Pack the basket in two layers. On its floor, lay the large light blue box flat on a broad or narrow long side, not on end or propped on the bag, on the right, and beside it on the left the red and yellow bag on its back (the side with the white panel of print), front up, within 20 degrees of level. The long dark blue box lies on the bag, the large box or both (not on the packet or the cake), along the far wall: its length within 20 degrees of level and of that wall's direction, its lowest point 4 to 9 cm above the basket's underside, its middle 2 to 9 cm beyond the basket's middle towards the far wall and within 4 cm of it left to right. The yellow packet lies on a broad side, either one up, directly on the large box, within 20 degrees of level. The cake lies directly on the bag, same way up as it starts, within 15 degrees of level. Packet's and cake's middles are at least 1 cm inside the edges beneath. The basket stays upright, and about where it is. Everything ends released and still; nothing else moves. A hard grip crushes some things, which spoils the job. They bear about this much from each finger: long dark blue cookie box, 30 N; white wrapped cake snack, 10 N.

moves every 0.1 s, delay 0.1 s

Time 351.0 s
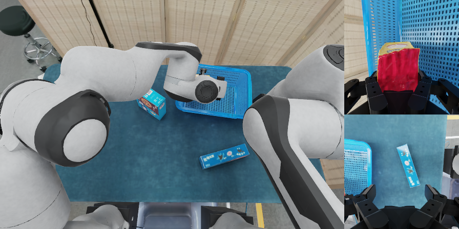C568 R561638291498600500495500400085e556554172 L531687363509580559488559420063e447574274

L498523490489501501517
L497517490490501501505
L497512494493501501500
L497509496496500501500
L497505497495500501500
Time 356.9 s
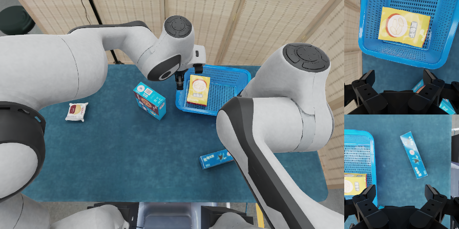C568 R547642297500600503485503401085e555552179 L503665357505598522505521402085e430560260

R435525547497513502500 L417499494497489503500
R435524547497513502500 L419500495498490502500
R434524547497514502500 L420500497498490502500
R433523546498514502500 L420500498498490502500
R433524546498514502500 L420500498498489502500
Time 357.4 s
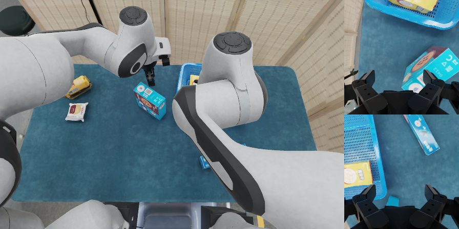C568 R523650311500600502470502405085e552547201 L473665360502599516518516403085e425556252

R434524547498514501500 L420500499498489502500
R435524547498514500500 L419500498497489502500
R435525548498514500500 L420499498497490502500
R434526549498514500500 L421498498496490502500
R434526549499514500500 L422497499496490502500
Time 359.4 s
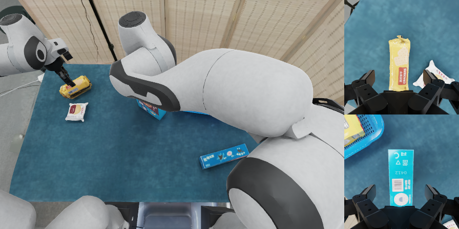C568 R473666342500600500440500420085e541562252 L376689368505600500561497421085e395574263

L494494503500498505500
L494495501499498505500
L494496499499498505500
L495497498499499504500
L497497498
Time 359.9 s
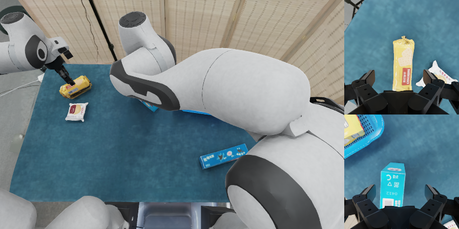C568 R473667343500600500440500420085e541562253 L375688370502600501562499421085e395575264

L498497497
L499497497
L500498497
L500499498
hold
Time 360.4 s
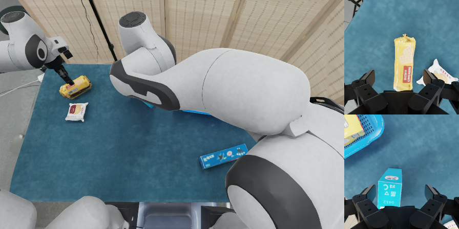C568 R473667343500600500440500420085e541562253 L374687370500600500562500422085e396574264

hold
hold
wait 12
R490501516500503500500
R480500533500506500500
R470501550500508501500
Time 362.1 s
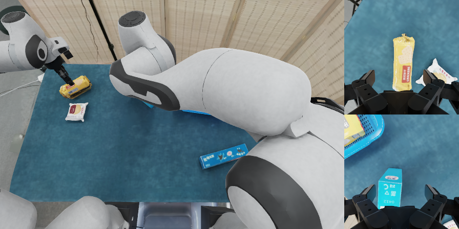C568 R473666343500600500440501420085e540563254 L374688369500600500562500422085e396574264

R462505562500509501500
R468511552499507501500
R477515538499505501500
R487515524499503501500
R493511515
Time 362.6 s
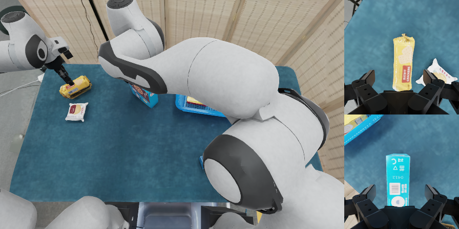C568 R465664356500600501434500425085e535572262 L374688369500600500562500422085e396574264

R496506511
R497503509
R496504508
R497505506
R497505504
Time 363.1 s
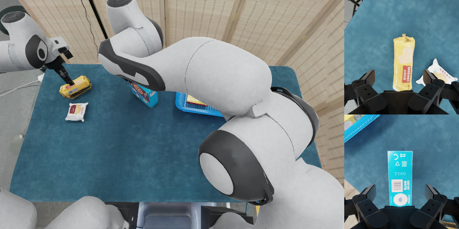C568 R464665359500600501433500426085e534575265 L374688369500600500562500422085e396574264

R499504502
hold
hold
R501497499
R501497498
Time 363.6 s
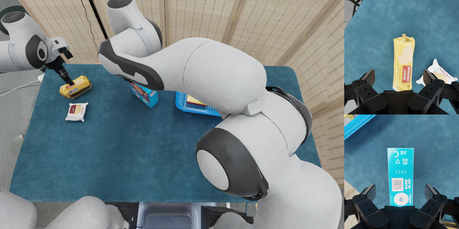C568 R463667360499600500433500426085e533576266 L374688369500600500562500422085e396574264

R501498498
R501498498
R501498498
R501498498
R501498498
R501498498
R501498498
R501499498
R501499498
R501500498
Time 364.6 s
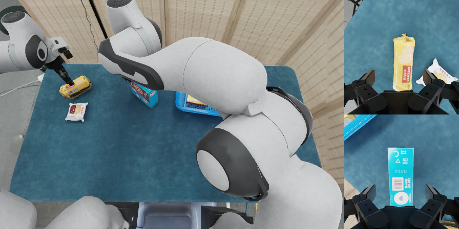C568 R463666360499600501433500426085e533576266 L374688369500600500562500422085e396574264

R501501498
R501501498
R501501498
hold
hold
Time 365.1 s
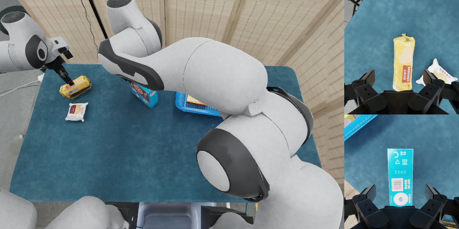C568 R463666360500600500433500426085e533576265 L374688369500600500562500422085e396574264

hold
hold
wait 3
R500512501
R500523501
R500533501
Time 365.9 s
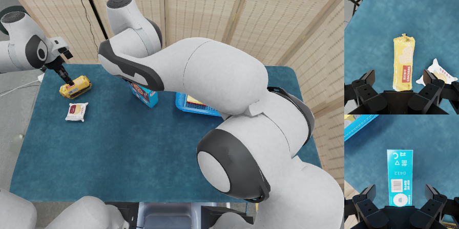C568 R464667359500600500433500426085e533576265 L374688369500600500562500422085e396574264

R499538502
R497538503
R495536505
R495530506
R495525507
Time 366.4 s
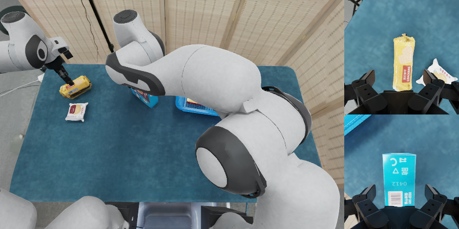C568 R465678358500600500433499426085e533577267 L374688369500600500562500422085e396574264

R494517507
R494511506
R494507506
R494506506
R494506506
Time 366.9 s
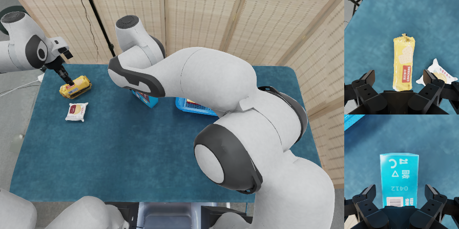C568 R465682358499600499433499426085e533579268 L374688369500600500562500422085e396574264

R495506506
R495506506501500500460
R496504505500500500460
R497502505500500500460
R498500504500500500461
R499499503500500500477
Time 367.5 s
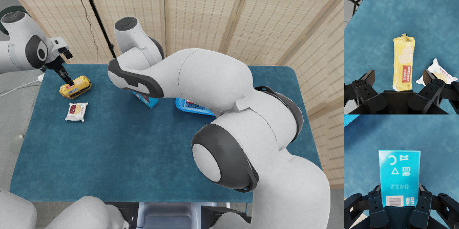C568 R464683359500600501433500426052e532580269 L374688369500600500562500422085e396574264

R499499501499500500479
R500499500499500500479
R500499499499500499479
R500485498
R500470498
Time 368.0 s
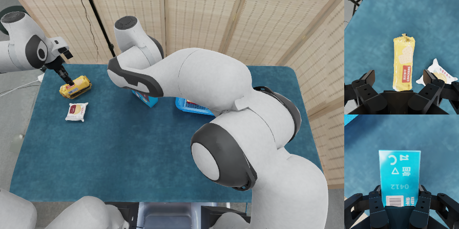C568 R463683360500600500433500426050e532581269 L374688369500600500562500422085e396574264

R500448498
R501430497
R502440495
R503456491
R502477489
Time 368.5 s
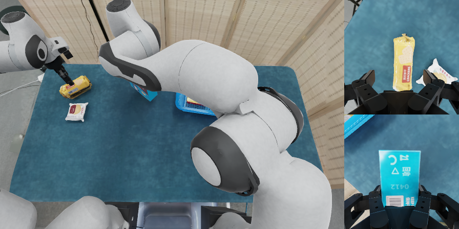C568 R463669362502600502433503426050e531579267 L374688369500600500562500422085e396574264

R502491488497499502490
R501496488497499502490
R501496488497499502490
R502495490498499502490
R503494492
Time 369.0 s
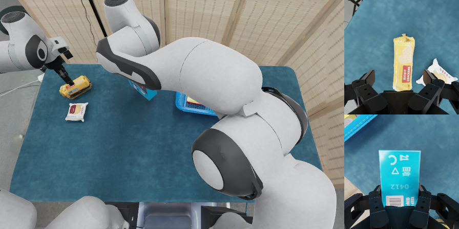C568 R463666361501600501432501427050e532577266 L374688369500600500562500422085e396574264

R504493494
R504494497
R503497498
hold
R499502501
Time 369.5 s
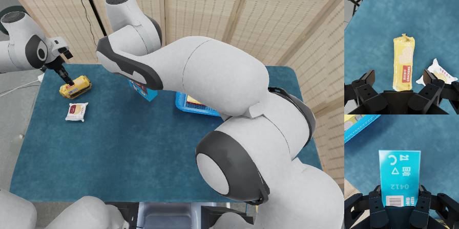C568 R464664359500600500433500426050e533575264 L374688369500600500562500422085e396574264

R498503502
R497502503
R497502503
R497501503
R497501503
R498502503
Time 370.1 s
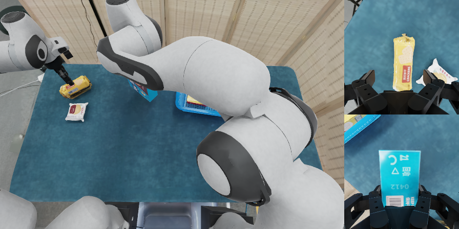C568 R464664359500600500433500426050e533574264 L374688369500600500562500422085e396574264

R498502502
R498502502
R499502502
R499502502
R499501502
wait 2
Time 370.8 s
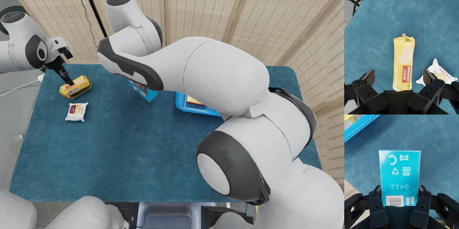C568 R464665359500600500433500426050e533575264 L374688369500600500562500422085e396574264

R499499502
R499499501
hold
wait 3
R502477499
R503454499500499499490
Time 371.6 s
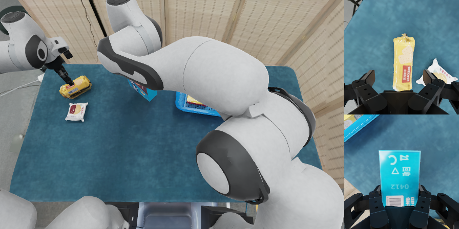C568 R463664360499600500433500426050e533575264 L374688369500600500562500422085e396574264

R524446496503496498490
R545446492505492496490
R567461486508490495490
R584478480509489493490
R593491477510489492490
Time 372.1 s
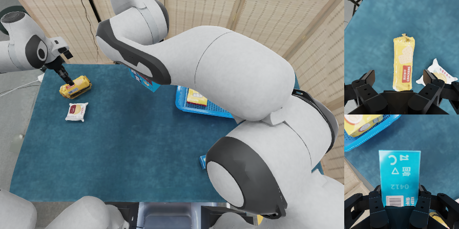C568 R471649362500600506439505421050e537568259 L374688369500600500562500422085e396574264

R595499474511488492490
R594500473512488492490
R592499473512488491490
R591497472513488491490
R590496473513487491490
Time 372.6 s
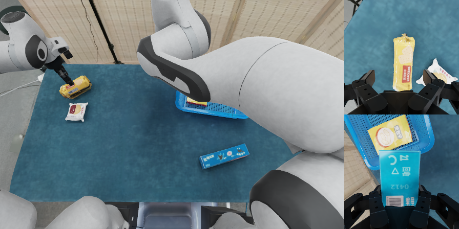C568 R501648360503598519452518414050e547556244 L374688369500600500562500422085e396574264

R590496473513487492490
R589496473512487492490
R588496473512488492490
R586496473512488492490
R584497473512488492490
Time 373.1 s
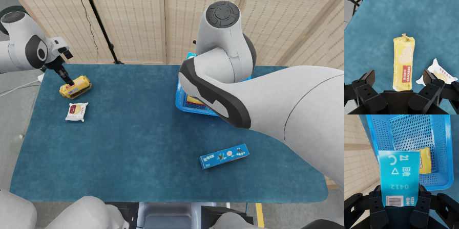C568 R532647357506594533468533411050e553549229 L374688369500600500562500422085e396574264

R582497473512487492490
R573508477511489493490
R564518480510490494490
R542531486507493497490
R525541491504496498490
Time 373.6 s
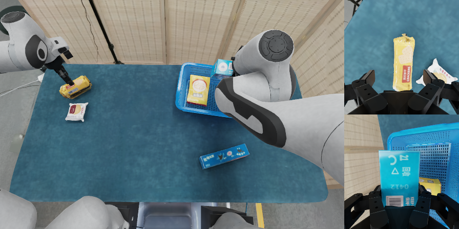C568 R560650353507588547484548414050e557548222 L374688369500600500562500422085e396574264

R510547498502498499490
R504551504
R503552508
R504552509
R505549511
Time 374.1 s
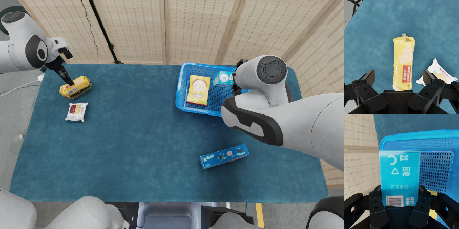C568 R564666353508587549488549414050e560550232 L374688369500600500562500422085e396574264

R504546512
R501538511
R499531510
R498519506
R498508503
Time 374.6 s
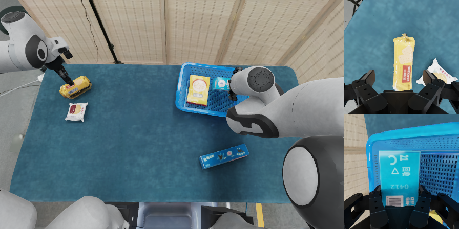C568 R566682357508587548487549414050e560556246 L374688369500600500562500422085e396574264

hold
R498500496
R498500495
R498501495
R499504493497500502534
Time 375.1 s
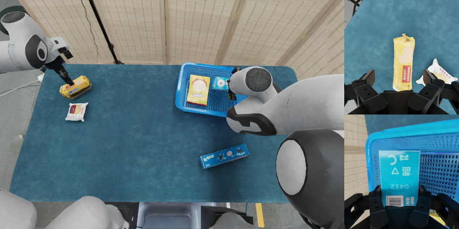C568 R565683359508587549487550414050e560557249 L374688369500600500562500422085e396574264

R498508491494500502534
R499514486491500502534
R501517482490500501525
R501521479490499501513
R499524476490499501500
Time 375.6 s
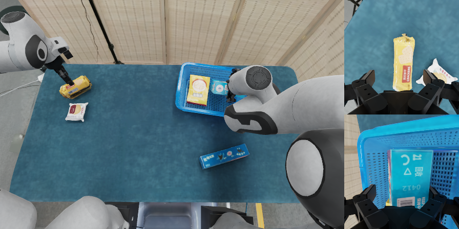C568 R564685357506589544485545412084e563558249 L374688369500600500562500422085e396574264

R499528479492499501500
R500529484494499500500
R500528489495499500500
R501526493497499500500
R500519494495499500500
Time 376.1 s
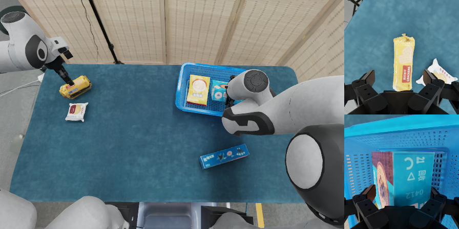C568 R564693352505592538485538409084e564559251 L374688369500600500562500422085e396574264

R499514494494499501500
R499509493491499501500
R500505492489499501500
R501504493490499501500
R500505492492499501500
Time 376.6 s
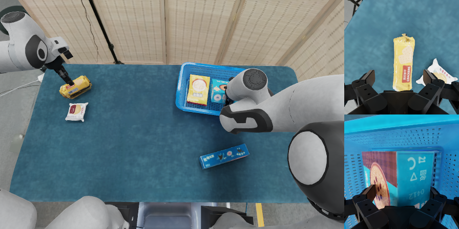C568 R564696351504594533484533407085e566560252 L374688369500600500562500422085e396574264

R500493487494499500500
R499480483495499500500
R499467479495499500500
R499455476496498499500
R500449472497498499500
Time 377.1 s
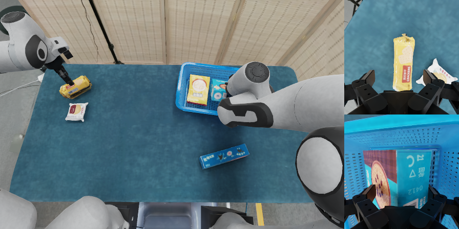C568 R563691351503595530483530406085e566558249 L374688369500600500562500422085e396574264

R501448469497498498500
R501463470497498498500
R501480473496498498500
R501494476496498499500
R501503479496498500500
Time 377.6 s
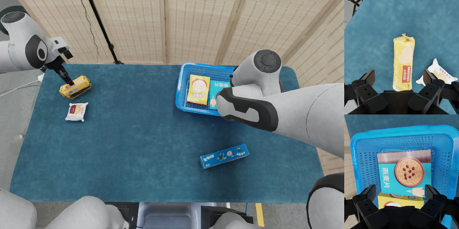C568 R563676348504595531484531406085e562552236 L374688369500600500562500422085e396574264

R501506482496498500500
R501505484496498500500
R501502487497499500500
R500499491
R500496494
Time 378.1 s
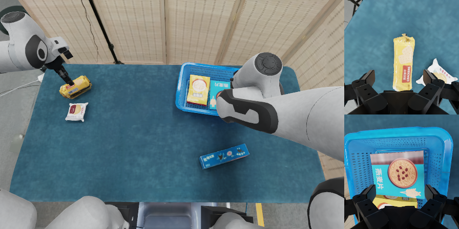C568 R563678344503596528485528405085e562551235 L374688369500600500562500422085e396574264

R500496497
R500497499
hold
hold
R500502501
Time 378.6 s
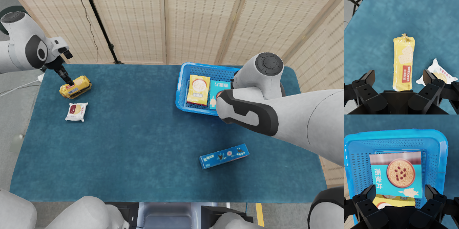C568 R563676343504596527485528405085e561550233 L374688369500600500562500422085e396574264

R500502501
R500502501
R500502502
R500502502
R500502502
R500502502
R500502502
R500502502
R500502502
R500502502
R500502502
R521493503496494500500 L502506496500502500500
R542484505492488500500 L504512493500504500500
R560475507489483499500 L504520493500503500500
R570468510488481499500 L502524495
R570466510488480499500 L499527498
